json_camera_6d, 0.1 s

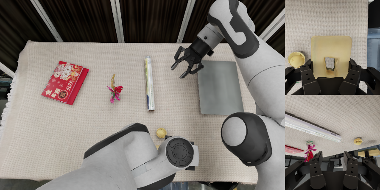R 160 -105 789, -62 70 36, 66 71 -26, 46. L 95 247 734, 2 34 94, -7 94 -34, 62. Camera 846, 1 -36 -93
{"right": {"position": [0.160, -0.105, 0.789], "rotation": [0.436, -0.072, 0.897, 0.657, 0.707, -0.263], "gripper": 0.046}, "left": {"position": [0.095, 0.247, 0.734], "rotation": [0.997, 0.062, -0.042, -0.073, 0.939, -0.337], "gripper": 0.062}}

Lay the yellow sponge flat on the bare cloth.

{"right": {"position": [0.159, -0.103, 0.789], "rotation": [0.437, -0.066, 0.897, 0.654, 0.708, -0.267], "gripper": 0.046}, "left": {"position": [0.091, 0.245, 0.739], "rotation": [0.999, 0.045, -0.009, -0.046, 0.933, -0.356], "gripper": 0.022}}
